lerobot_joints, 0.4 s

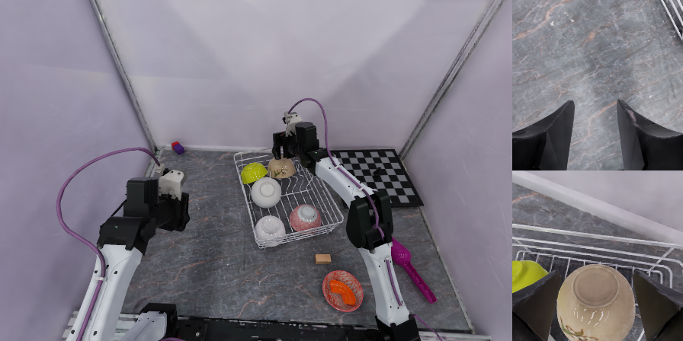R joints 24 140 128 -12 -3 2, 619 -16 168, 80 43 -42, 44 -89 -7, 72. L joints 1 55 60 -49 9 8, 258 285 234, 71 -16 -68, -21 -98 1, 41. Camera -120 47 885, 65 3 -76, 5 -100 0
{"right_j1.pos": 23.9, "right_j2.pos": 140.4, "right_j3.pos": 127.6, "right_j4.pos": -12.0, "right_j5.pos": -3.2, "right_j6.pos": 1.7, "right_grip.pos": 86, "left_j1.pos": 0.5, "left_j2.pos": 54.5, "left_j3.pos": 60.0, "left_j4.pos": -49.1, "left_j5.pos": 9.2, "left_j6.pos": 8.3, "left_grip.pos": 49}

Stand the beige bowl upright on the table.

{"right_j1.pos": 24.3, "right_j2.pos": 142.9, "right_j3.pos": 122.0, "right_j4.pos": -4.6, "right_j5.pos": -2.4, "right_j6.pos": 1.9, "right_grip.pos": 88, "left_j1.pos": 0.5, "left_j2.pos": 54.5, "left_j3.pos": 60.0, "left_j4.pos": -49.1, "left_j5.pos": 9.2, "left_j6.pos": 8.3, "left_grip.pos": 48}
